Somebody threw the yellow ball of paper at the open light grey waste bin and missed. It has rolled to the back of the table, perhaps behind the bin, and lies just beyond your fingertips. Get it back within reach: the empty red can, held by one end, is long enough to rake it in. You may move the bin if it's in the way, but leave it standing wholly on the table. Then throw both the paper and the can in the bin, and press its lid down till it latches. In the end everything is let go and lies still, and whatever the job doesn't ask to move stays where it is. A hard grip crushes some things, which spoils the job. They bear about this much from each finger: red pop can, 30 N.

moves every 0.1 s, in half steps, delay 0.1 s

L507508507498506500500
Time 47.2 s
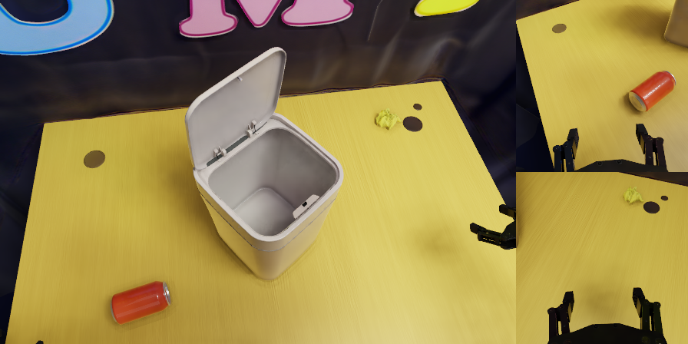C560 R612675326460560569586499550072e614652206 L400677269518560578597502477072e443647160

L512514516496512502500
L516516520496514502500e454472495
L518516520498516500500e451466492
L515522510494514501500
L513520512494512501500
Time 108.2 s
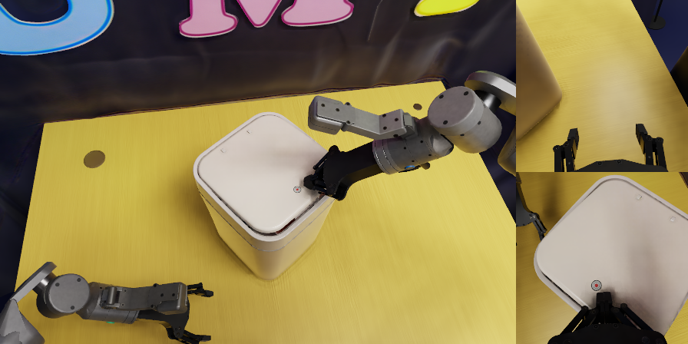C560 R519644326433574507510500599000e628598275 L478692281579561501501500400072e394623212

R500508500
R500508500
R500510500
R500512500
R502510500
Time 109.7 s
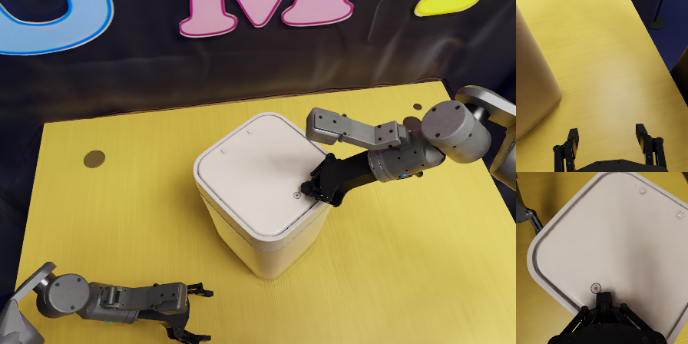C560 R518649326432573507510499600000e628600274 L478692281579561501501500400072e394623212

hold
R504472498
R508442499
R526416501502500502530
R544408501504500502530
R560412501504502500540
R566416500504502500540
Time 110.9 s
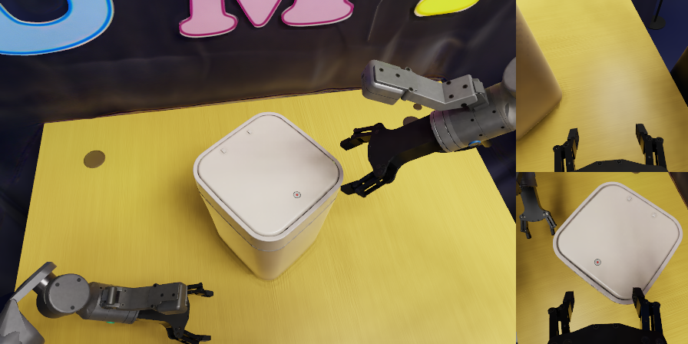C560 R532626325433574507510500600072e634593267 L478692281579561501501500400072e394623212

R500496502
hold
hold
hold
hold
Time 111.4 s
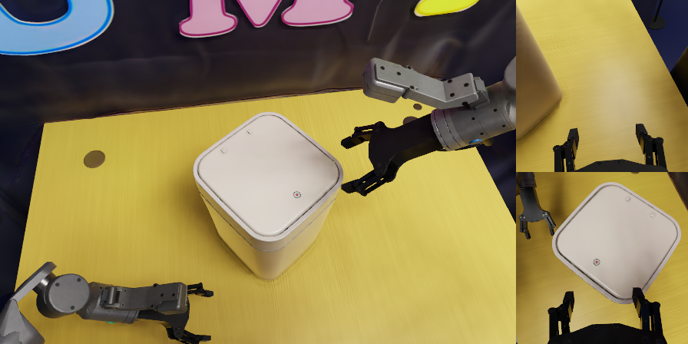C560 R532626325433574507510499600072e634593267 L478692281579561501501500400072e394623212

hold
hold
hold
hold
hold
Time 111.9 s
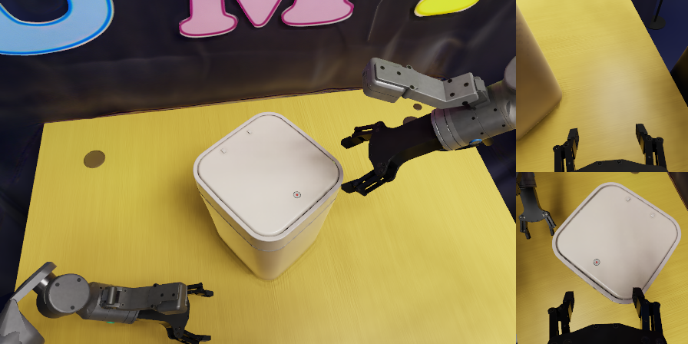C560 R532626325433574507510499600072e634593267 L478692281579561501501500400072e394623212

hold
hold
hold
hold
hold
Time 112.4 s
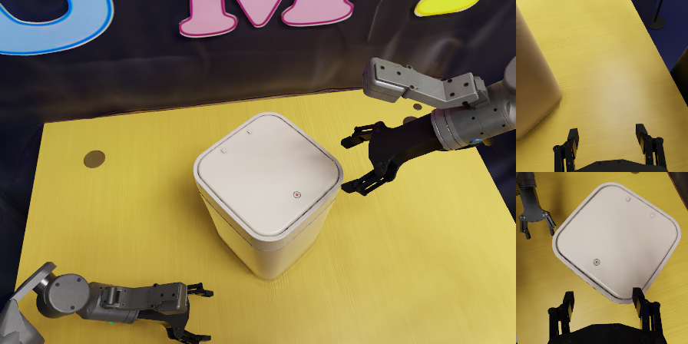C560 R532626325433574507510499600072e634593267 L478692281579561501501500400072e394623212

done
